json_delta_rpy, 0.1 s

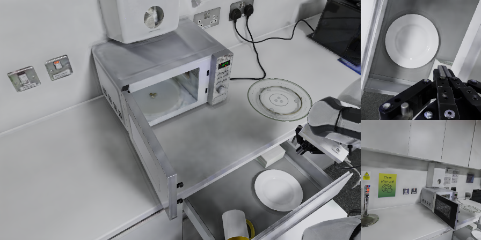R 299 -189 77, 22 12 -97, 91 33 25, 1. Camera -6 468 869, 58 -35 -73, -52 -86 0

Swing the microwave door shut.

{"arm": {"position": {"x": 3.1, "y": 9.3, "z": 5.1}, "rotation": {"roll": -0.3, "pitch": -0.1, "yaw": 0.7}}}
